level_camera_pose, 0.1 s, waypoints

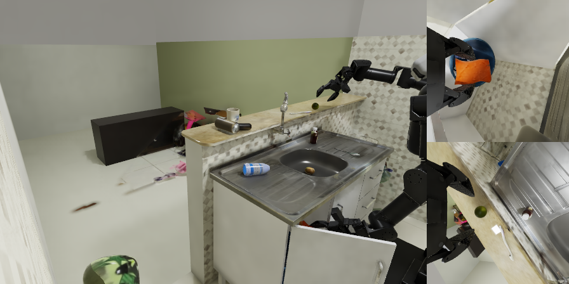R 793 367 1818, -37 82 44, -93 -34 -16, 92. L 503 915 1057, -70 49 52, 48 -23 85, 66. Camera 1346, 0 36 93, 100 0 0
R698592704463582544407466484092 L626729514430549552548477585066

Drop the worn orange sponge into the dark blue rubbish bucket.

R699592704462581544407466484092 L613734521429557541537481591025
